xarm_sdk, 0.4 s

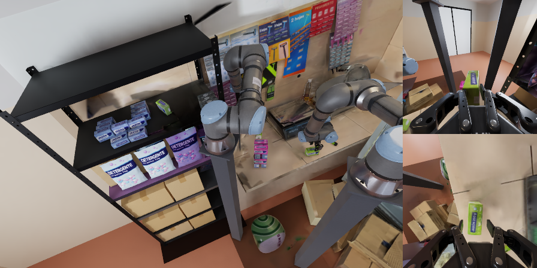R 595 -170 87, 0 0 -100, 84 54 0, 64. L 450 222 361, -85 -29 -43, -33 94 1, 37. Camera -548 -9 1428, 56 41 -72, 42 -89 -19
right.set_servo_cartesian([594.8, -170.1, 87.5, 180.0, -0.2, 122.8])
right.set_gripper_position(617)
left.set_servo_cartesian([449.6, 222.2, 361.4, 179.2, -64.6, -160.0])
left.set_gripper_position(363)

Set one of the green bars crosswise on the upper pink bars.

right.set_servo_cartesian([596.3, -169.4, 89.2, 179.8, -0.2, 122.8])
right.set_gripper_position(621)
left.set_servo_cartesian([405.8, 224.7, 335.3, 180.0, -75.0, -165.2])
left.set_gripper_position(1)
